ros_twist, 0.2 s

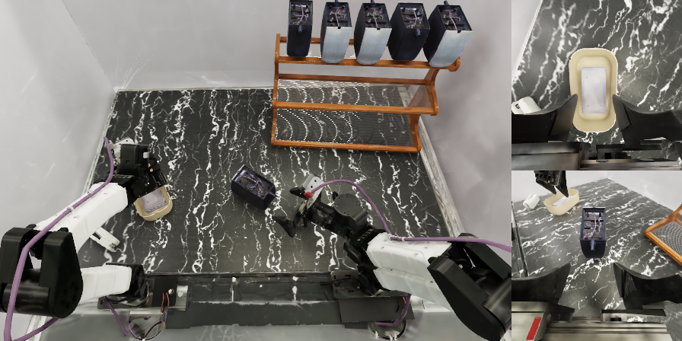R 206 -96 90, 58 79 -19, 81 -59 -1, 92. L 297 314 67, 59 31 -74, 48 -88 1, 72. Camera -139 -20 849, 51 0 -86, -4 -100 -2

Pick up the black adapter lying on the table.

right_twist: {linear: {x: 0.001, y: -0.002, z: 0.002}, angular: {x: 0.01, y: 0.00, z: 0.00}}
right_gripper: {position: 0.092}
left_twist: {linear: {x: -0.002, y: -0.001, z: 0.000}, angular: {x: 0.00, y: -0.01, z: -0.01}}
left_gripper: {position: 0.071}
